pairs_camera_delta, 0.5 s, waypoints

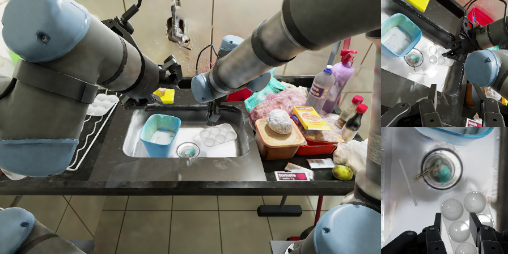R 74 -28 900, -19 73 66, -4 -68 74, 36. L -53 -76 518, 31 8 95, 79 -57 -21, 45. Camera 613, -2 -73 -68

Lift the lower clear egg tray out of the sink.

R: position x=+43 y=+23 z=+76 rotation rx=+4.8 ry=-2.0 rz=-22.6 grip=+1 | L: position x=+0 y=+0 z=+0
